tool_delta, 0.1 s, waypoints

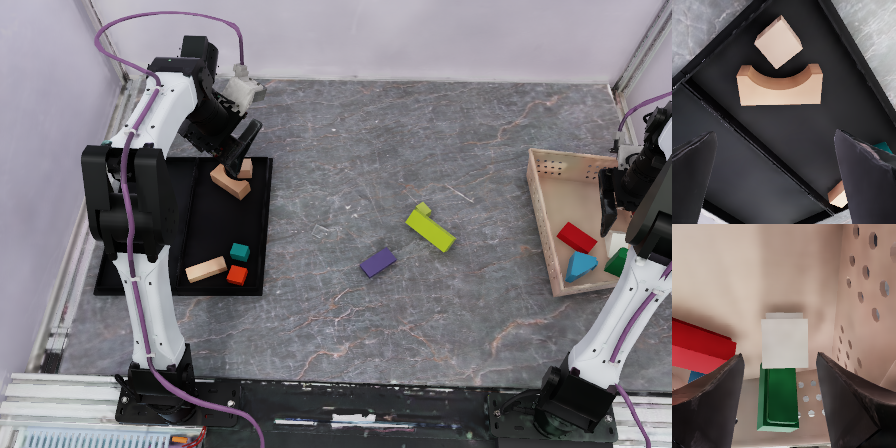R 521 915 505, 0 100 -6, 99 -1 -13, 53. L -232 850 636, 19 95 23, 79 0 -62, 83. Camera 955, -1 87 50, 100 1 0

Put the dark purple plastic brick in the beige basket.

R497485443500502500501 L500500500500500501501
